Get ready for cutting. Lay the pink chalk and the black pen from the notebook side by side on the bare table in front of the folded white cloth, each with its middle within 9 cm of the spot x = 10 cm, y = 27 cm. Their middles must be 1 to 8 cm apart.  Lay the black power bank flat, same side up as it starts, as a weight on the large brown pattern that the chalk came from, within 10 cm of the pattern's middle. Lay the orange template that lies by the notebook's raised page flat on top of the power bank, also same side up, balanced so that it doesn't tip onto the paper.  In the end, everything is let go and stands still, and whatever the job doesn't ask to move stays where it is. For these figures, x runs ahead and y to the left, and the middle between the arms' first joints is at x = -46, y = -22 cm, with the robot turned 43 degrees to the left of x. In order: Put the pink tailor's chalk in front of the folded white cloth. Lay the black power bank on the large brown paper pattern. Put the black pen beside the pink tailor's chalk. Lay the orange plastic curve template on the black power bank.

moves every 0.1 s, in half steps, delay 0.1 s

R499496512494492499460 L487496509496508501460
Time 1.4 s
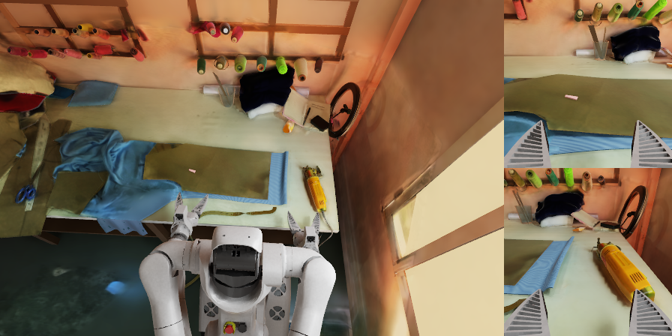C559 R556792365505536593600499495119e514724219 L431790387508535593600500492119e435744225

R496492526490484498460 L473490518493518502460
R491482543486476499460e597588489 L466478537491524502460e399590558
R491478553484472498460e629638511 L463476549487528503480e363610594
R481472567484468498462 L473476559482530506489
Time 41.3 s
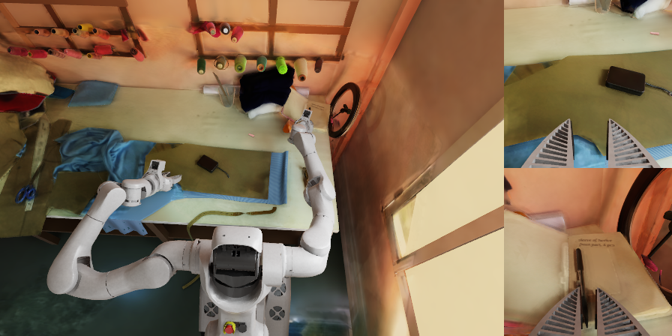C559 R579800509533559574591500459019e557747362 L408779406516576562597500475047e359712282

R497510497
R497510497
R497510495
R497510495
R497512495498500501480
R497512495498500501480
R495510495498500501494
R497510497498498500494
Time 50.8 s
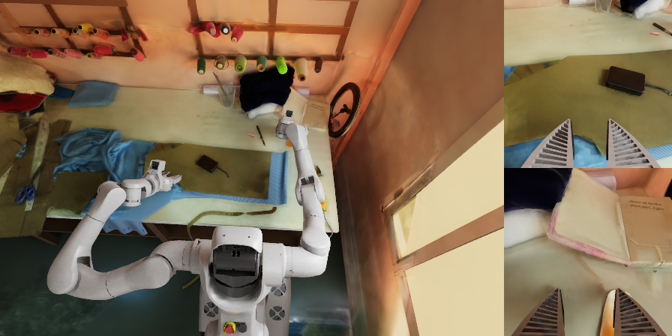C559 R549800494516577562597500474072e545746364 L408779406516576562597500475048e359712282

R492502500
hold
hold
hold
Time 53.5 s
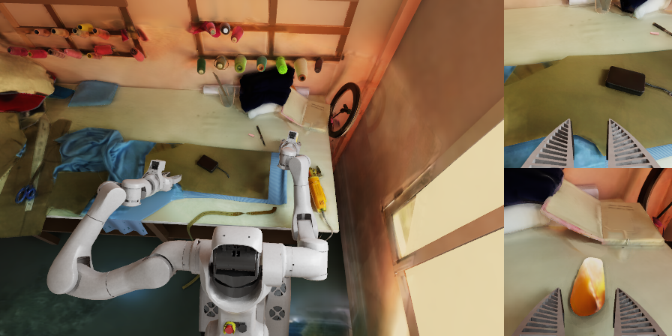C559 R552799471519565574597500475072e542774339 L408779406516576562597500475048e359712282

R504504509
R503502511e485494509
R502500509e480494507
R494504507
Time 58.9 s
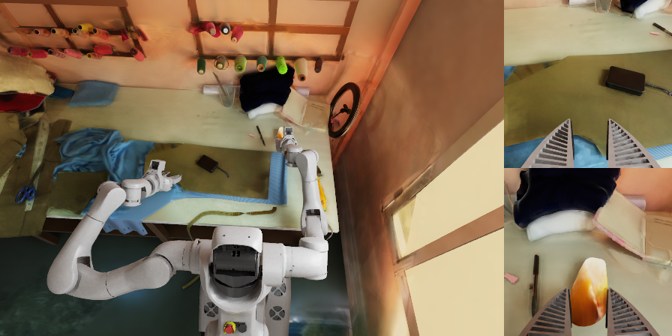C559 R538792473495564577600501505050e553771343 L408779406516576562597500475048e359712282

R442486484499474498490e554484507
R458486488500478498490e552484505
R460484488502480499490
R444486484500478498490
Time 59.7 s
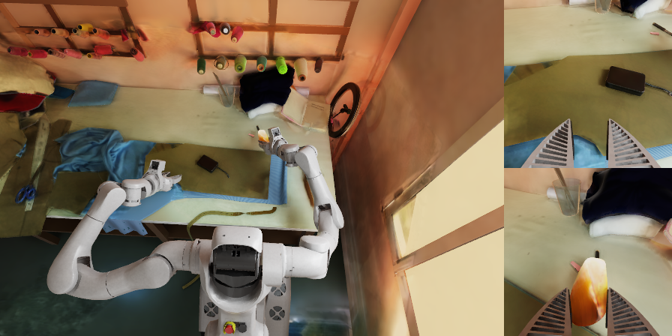C559 R512788464469565569592501540050e567765345 L408779406516576562597500475048e359712282

R443488480502480499490
R440494477502482499490
R436496476500484500490e518482509
R436496476500484500490e522478512
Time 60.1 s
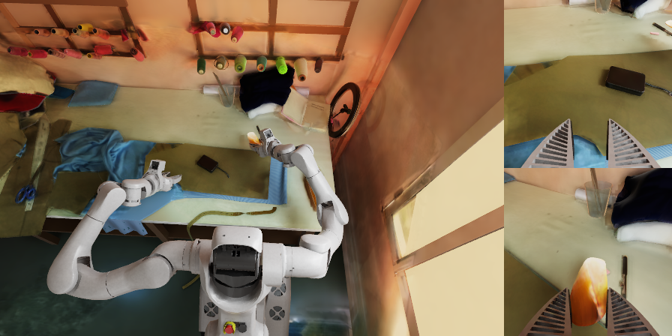C559 R500787459460565565586501552050e571763346 L408779406516576562597500475048e359712282

R447490483504486499490
R440492477502484499490
R436496474500482498490
R433496473500482500490e508476516
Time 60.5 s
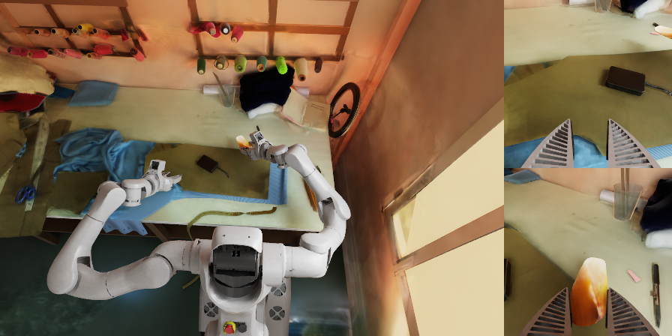C559 R487787454453565560579500561050e572759349 L408779406516576562597500475048e359712282

R435498472502484500490e511476515
R443490482504484501490
R436494476502482500490
R434494475500484500490
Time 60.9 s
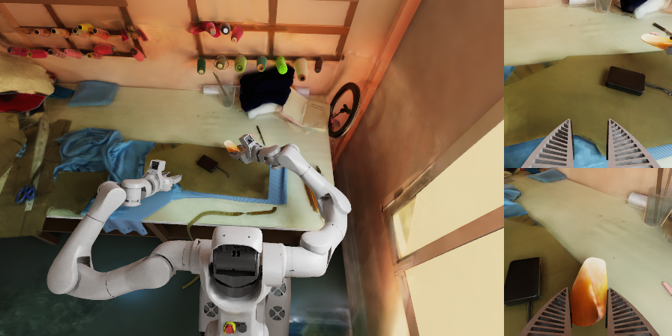C559 R472787446445565553569500572050e572756352 L408779406516576562597500475048e359712282

R432496475500484500490
R433498473502482499490e489478520
R434498473502484499490e491476520
R437496480502486500490
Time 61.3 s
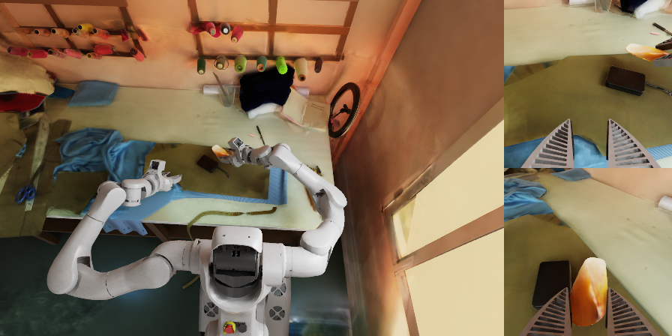C559 R460787441440565546561500579050e569754355 L408779406516576562597500475048e359712282

R439506479501488502490
R451510482502492500490
R463516485
R472520489500496500490
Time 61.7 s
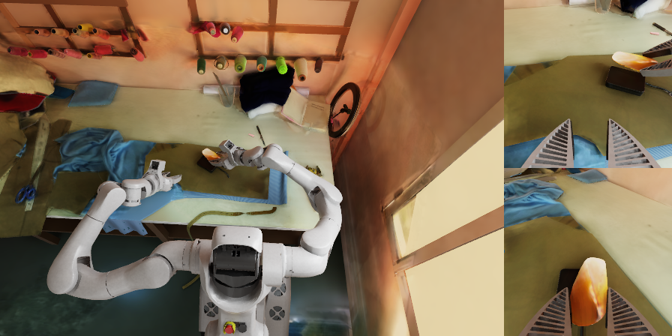C559 R450788436436564542555500584050e566753357 L408779406516576562597500475048e359712282

R477522492e494502501
R481518493
R488506497
R490508498
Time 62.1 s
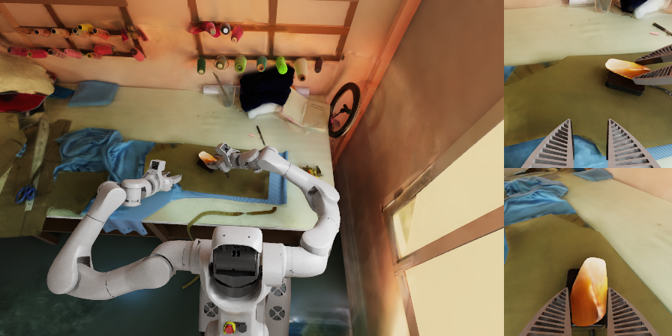C559 R446791435435564541554500584050e564754357 L408779406516576562597500475048e359712282

R491514496
R493514496
R494514499
R494514499
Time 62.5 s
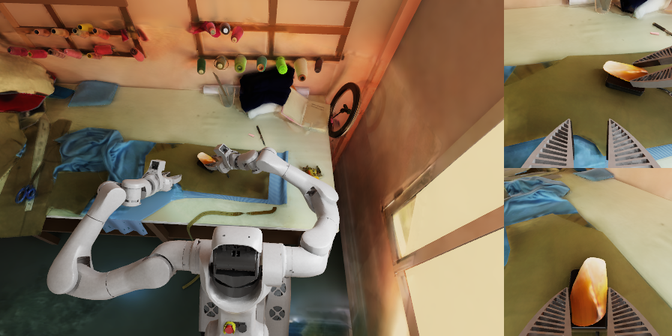C559 R444793434435564541553501585050e563754357 L408779406516576562597500475048e359712282

R494514499
R496512499
R498508500
R500506502
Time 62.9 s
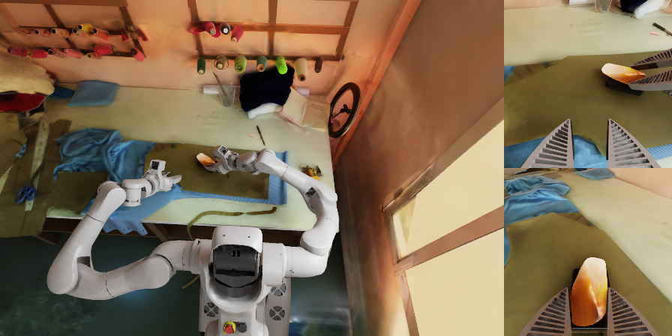C559 R443794433435564541554501584050e563755356 L408779406516576562597500475048e359712282

R500506502
R500506502
R500504500
R500504500
hold
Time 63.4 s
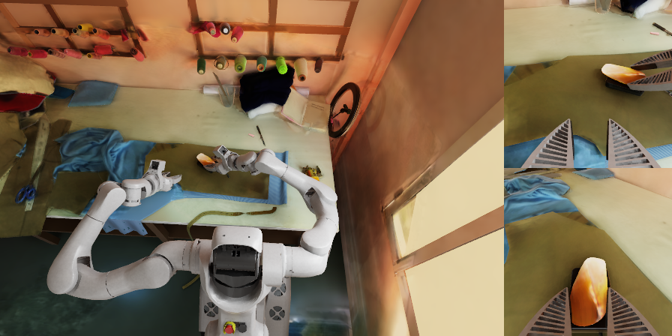C559 R443795433435564541554500584050e562755356 L408779406516576562597500475048e359712282

hold
hold
hold
R500500500500500500535
R500500500500500500535
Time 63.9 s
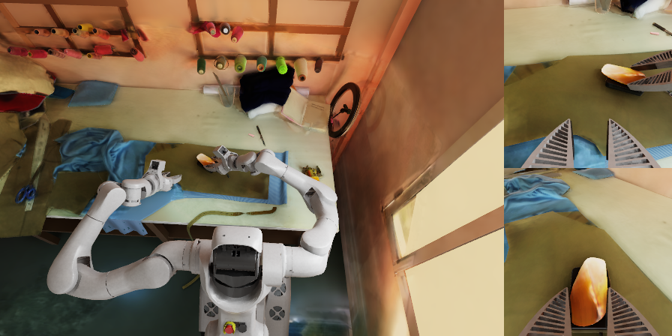C559 R443795433435564541554500584062e562755356 L408779406516576562597500475048e359712282

R500500500500500500522
hold
hold
hold
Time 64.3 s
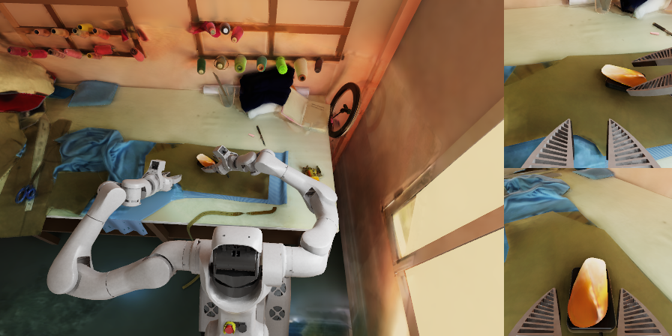C559 R443795433435564541554500584083e562755356 L408779406516576562597500475048e359712282

hold
R500482500
R500464500
R510436494
R522422487499498498500
R548430473498498493500
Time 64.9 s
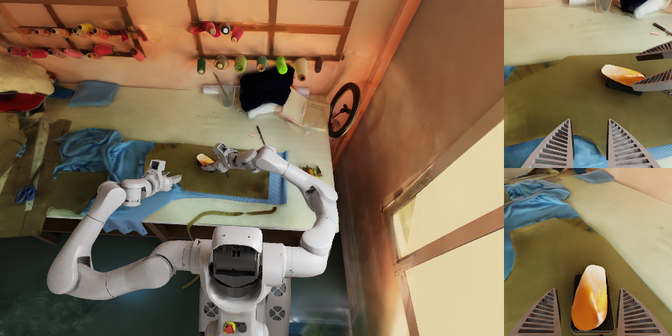C559 R444785431435565540553501584083e563752358 L408779406516576562597500475048e359712282

R569438463498500491500
R569458463498500491500e556454508
R556472473498500493500e560448507
R550468490499502494500
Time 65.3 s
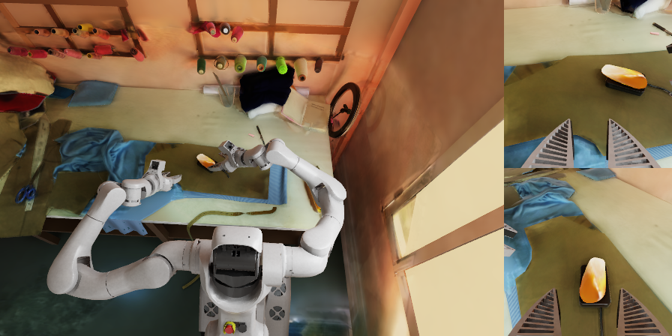C559 R455777424438569538553501585083e569746360 L408779406516576562597500475048e359712282

R539474491
R523486491
R518488492e537462499
R519488490499500498500e541452500
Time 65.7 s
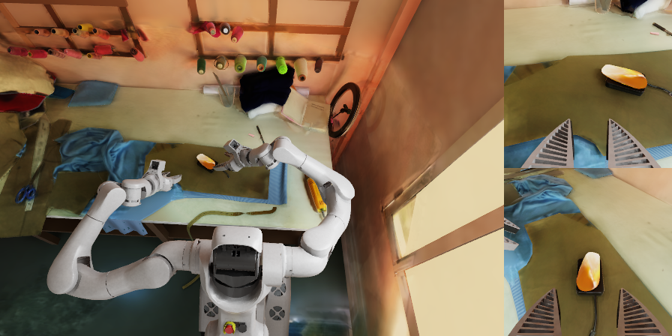C559 R461774421440571537553500585083e575741360 L408779406516576562597500475048e359712282

R521476499
R517482498
R512490495
R509490496e521470499
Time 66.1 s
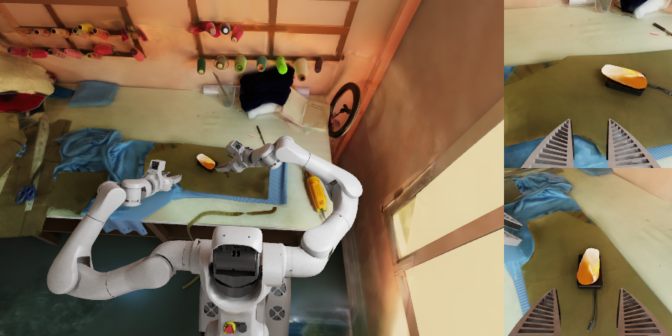C559 R464772420441571537554500584083e580735360 L408779406516576562597500475048e359712282

R509490496e521464499
R511482499500500498500
R509486496
R509494498
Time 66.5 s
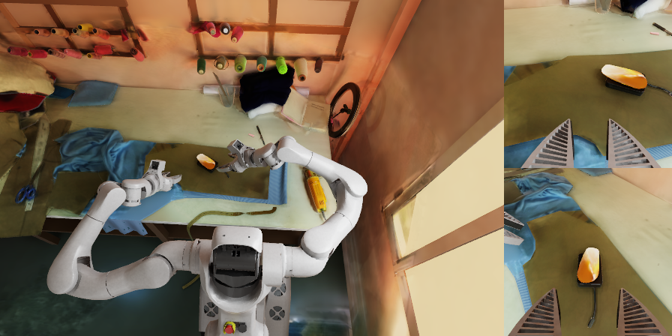C559 R465770419441572537554500584083e583731359 L408779406516576562597500475048e359712282

R505498497
R503498497e506488499
Re506488499
R498492500
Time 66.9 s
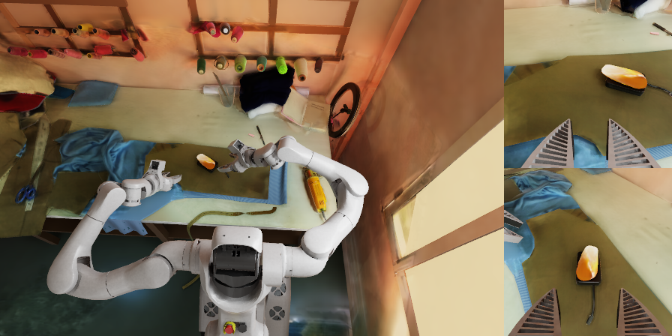C559 R466771419442572538554499584083e584730359 L408779406516576562597500475048e359712282

R499496498
R499496498
hold
hold
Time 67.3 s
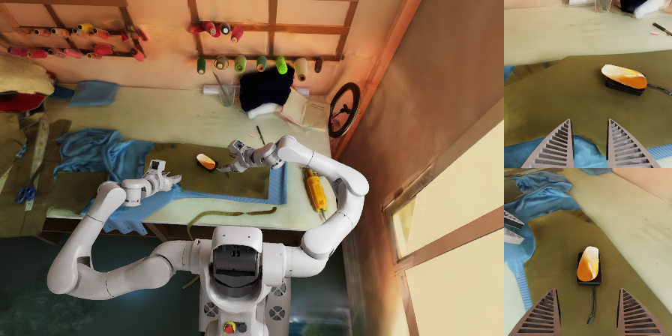C559 R466770419442572537554500584083e584729359 L408779406516576562597500475048e359712282

hold
hold
hold
hold
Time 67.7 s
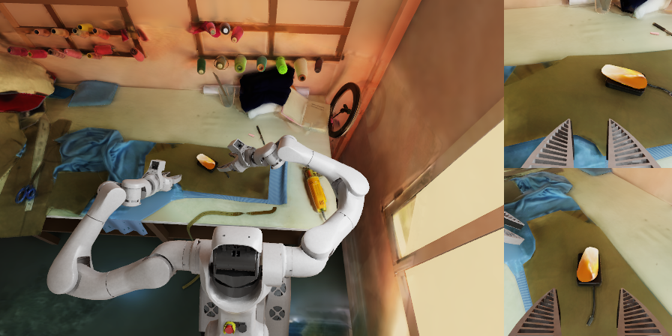C559 R466770419442572537553500584083e584729359 L408779406516576562597500475048e359712282

hold
hold
hold
hold
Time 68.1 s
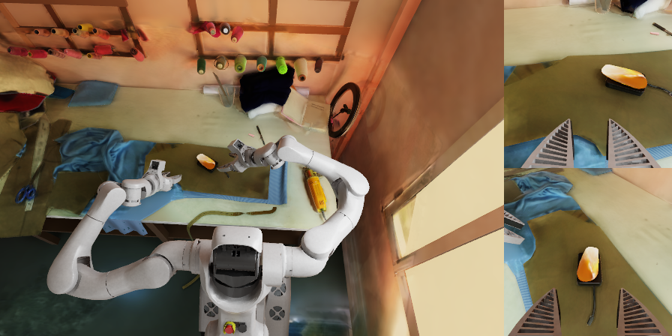C559 R466770419442572537553500585083e584729359 L408779406516576562597500475048e359712282

hold
hold
hold
hold
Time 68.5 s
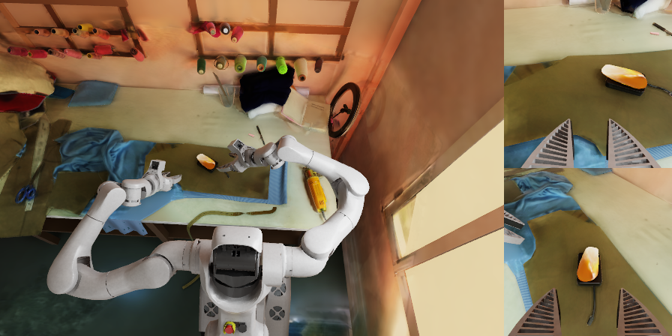C559 R466770419442572537553500585083e584729359 L408779406516576562597500475048e359712282

done
